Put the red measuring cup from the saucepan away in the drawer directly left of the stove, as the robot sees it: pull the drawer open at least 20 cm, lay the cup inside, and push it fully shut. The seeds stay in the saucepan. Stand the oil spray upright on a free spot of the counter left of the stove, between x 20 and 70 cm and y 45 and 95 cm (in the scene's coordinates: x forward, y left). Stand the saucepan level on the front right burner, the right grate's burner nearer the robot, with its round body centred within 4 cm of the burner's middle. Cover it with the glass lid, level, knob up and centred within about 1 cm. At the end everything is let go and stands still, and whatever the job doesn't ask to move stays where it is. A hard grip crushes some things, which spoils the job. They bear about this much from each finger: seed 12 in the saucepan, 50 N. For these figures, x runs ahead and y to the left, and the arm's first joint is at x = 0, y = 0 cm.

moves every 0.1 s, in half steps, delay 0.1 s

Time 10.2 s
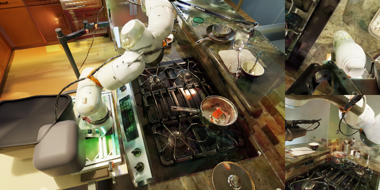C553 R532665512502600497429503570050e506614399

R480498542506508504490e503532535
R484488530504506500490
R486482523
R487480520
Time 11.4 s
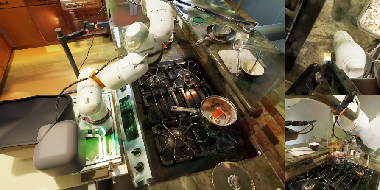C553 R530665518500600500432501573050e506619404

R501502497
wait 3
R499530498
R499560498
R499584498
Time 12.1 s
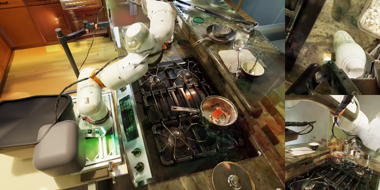C553 R530666518500600499432500573050e507620404

R501574502
R500570504
R500560504
R500554504
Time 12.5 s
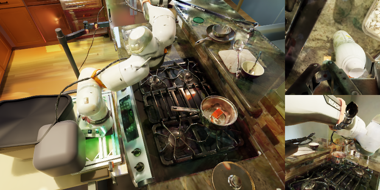C553 R530676517499600498431501573050e510623403

R500550504
R500544504
R498538505
R498528505
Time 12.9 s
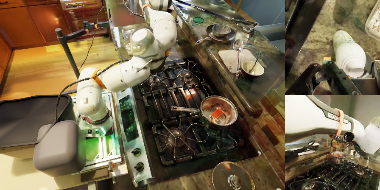C553 R530683517499600498431501572050e511626402

R500524504
R500524504
R500526504
R500528504
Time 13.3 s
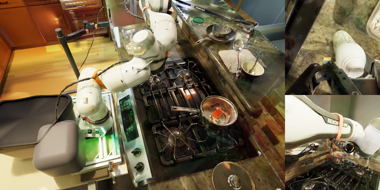C553 R530686517499600498431501572050e512627402

R500524504
R500518504504502499527
R500512504504502499527
R500508504504502499527
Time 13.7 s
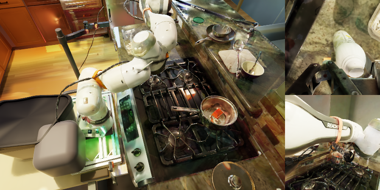C553 R530688517499600498431501573054e512627402

R500508504504502499520
R500508504504502499510
R498508501
R499510498
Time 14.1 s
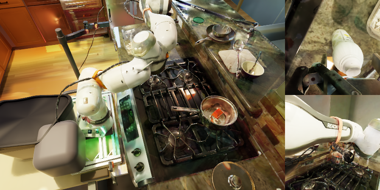C553 R530688518499600499432500573078e512627401

R499508496
R499504498
R499498498
R499496498
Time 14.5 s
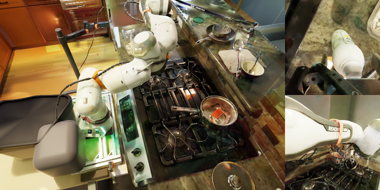C553 R530689518499600500432500573077e513628400

R502494499
R502494499
R502496499
hold
hold
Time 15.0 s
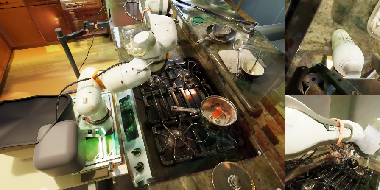C553 R530689518500600500432500573077e513627400

hold
hold
hold
hold
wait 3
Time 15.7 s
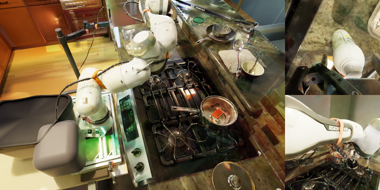C553 R530689518500600500432500573077e512626400

hold
R500450500
R500400500
R487366479505494502500
R475352454508488503500
R465392428510482504500
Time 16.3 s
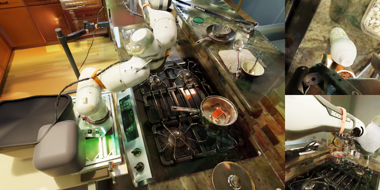C553 R529677518499600503432497574077e511623399

R460442406511480506500
R458484394514478507500
R465506413514480507500
R458514422518480508500
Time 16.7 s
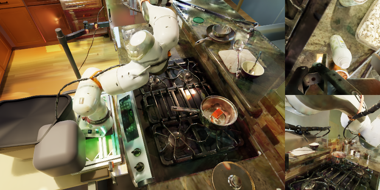C553 R523666507496600506428493569077e512618387

R449514428523478508500
R442512424528478510500
R451504436525480509500
R449502437527480509500
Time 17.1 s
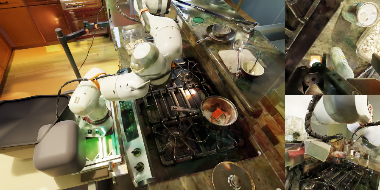C553 R517670496493599511423487563077e515620371

R447502437528480506500
R439504434530478505500
R451498447529482503500
R450498451529482501487
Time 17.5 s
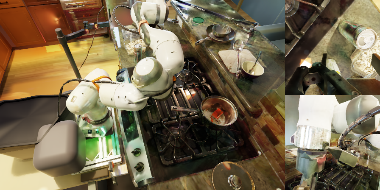C553 R509675486487598516419480556077e516626358

R448500456530480499487
R440506457530478499491
R452498467529482497500
R449500475526482496484e486548428
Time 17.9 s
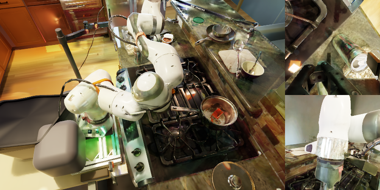C553 R498681478482596521416473546064e516633346

R447504480526482494484e484538438
R439514483525480492485
R454510488522484491495
R452514498523484493485e488520464
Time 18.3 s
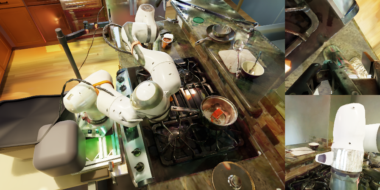C553 R488687474479595524412471539048e515637340

R447514506523482493485e491518471
R442520510523480493486
R455512512520484492495
R454512520520484492500
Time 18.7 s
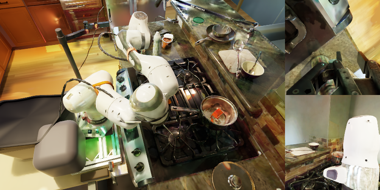C553 R479692473476594526411468532033e514638338

R450512531522484491500e504504505
R440516539524482490500e509502518
R452510536522484491500
R452512543522486489500
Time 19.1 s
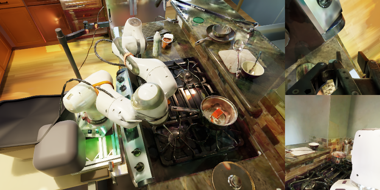C553 R468700475473592529409466523033e515639340

R453516549523486487500
R445522556524486484500
R454512551521490487500
R452516552521490483500
